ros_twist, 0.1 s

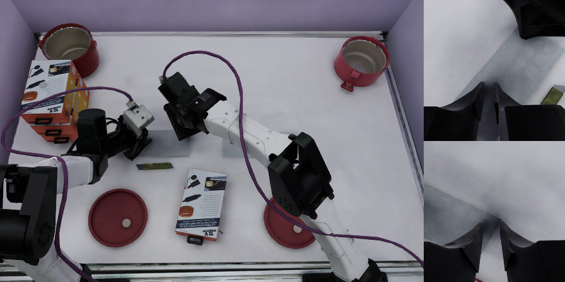R 414 77 19, 40 24 -88, 46 -89 -3, 24. L 393 183 22, 58 -64 -51, -76 -65 -5, 16. Camera -2 28 854, 42 -3 -91, -3 -100 2

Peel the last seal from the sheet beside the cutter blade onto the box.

right_twist: {linear: {x: 0.000, y: 0.000, z: 0.000}, angular: {x: 0.01, y: 0.00, z: -0.03}}
right_gripper: {position: 0.011}
left_twist: {linear: {x: 0.000, y: 0.000, z: 0.000}, angular: {x: 0.00, y: 0.00, z: 0.00}}
left_gripper: {position: 0.015}
